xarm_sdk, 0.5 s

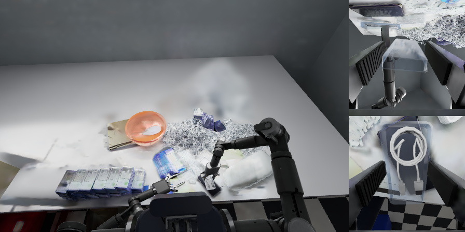R 404 -237 65, -4 4 -100, 11 -99 -5, 61. L 396 -44 119, 44 -87 -22, 89 45 -1, 58. Camera -88 20 1280, 67 -3 -74, -6 -100 -1
right.set_servo_cartesian([403.6, -237.1, 64.7, -177.2, 2.3, 6.4])
right.set_gripper_position(698)
left.set_servo_cartesian([395.6, -44.4, 119.0, -177.1, 77.2, 119.6])
left.set_gripper_position(655)

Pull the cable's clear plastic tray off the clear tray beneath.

right.set_servo_cartesian([403.4, -238.1, 53.8, -178.8, 1.3, 16.4])
right.set_gripper_position(573)
left.set_servo_cartesian([395.6, -44.4, 119.1, -176.6, 77.2, 120.1])
left.set_gripper_position(481)
